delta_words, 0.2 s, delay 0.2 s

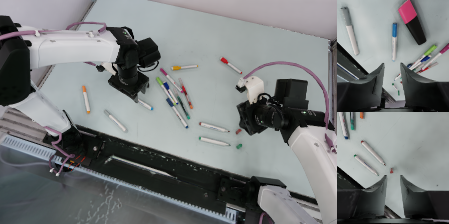R 248 616 236, -27 83 49, 86 -3 52, 34. L -111 637 343, -14 99 9, 54 0 84, 38. Camera 712, 0 92 40, 100 0 0

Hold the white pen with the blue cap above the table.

R left 2 up 90 away 40 tipaway 13 ccw 15 tipleft 13 open 1 L down 3 tipaway 0 open 1
